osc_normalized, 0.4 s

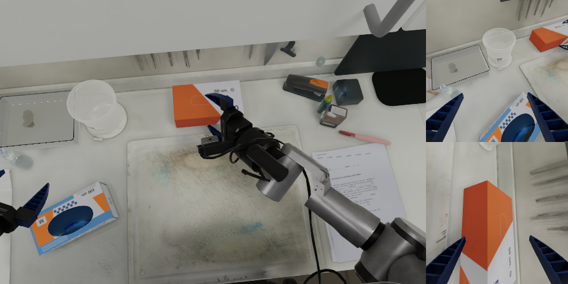R 525 -2 72, 74 52 -44, 51 -1 86, 101. L 339 421 215, 74 -31 -59, -37 -93 1, 102. Camera 168 30 869, 32 -3 -95, -10 -99 0

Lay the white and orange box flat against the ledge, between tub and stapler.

[0.099, -0.004, 0.006, -0.003, -0.001, 0.000, -1.00, 0.000, 0.000, 0.000, 0.000, 0.000, 0.000, -1.00]
